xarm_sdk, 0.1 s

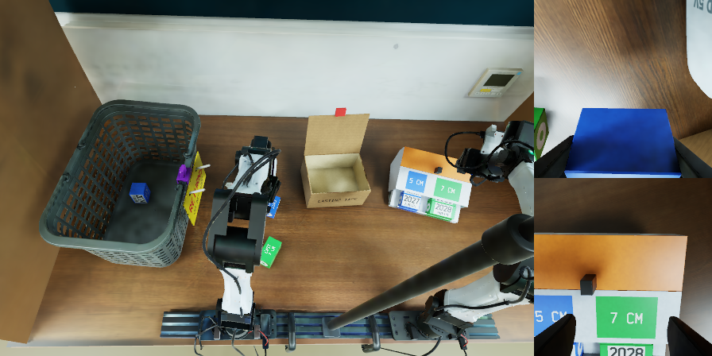R 396 -400 215, 55 -15 -82, -26 -97 0, 60. L 329 174 90, 3 -21 -98, 94 -32 10, 57. Camera -119 211 940, 54 -3 -84, 0 -100 4
right.set_servo_cartesian([395.8, -399.8, 215.4, -179.8, -34.8, -15.3])
right.set_gripper_position(509)
left.set_servo_cartesian([328.8, 173.6, 90.4, 174.2, 10.8, 70.0])
left.set_gripper_position(485)

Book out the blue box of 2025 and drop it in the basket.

right.set_servo_cartesian([395.9, -399.8, 215.5, -179.8, -34.9, -15.3])
left.set_servo_cartesian([336.6, 187.6, 104.6, 169.3, -0.7, 65.6])
left.set_gripper_position(438)
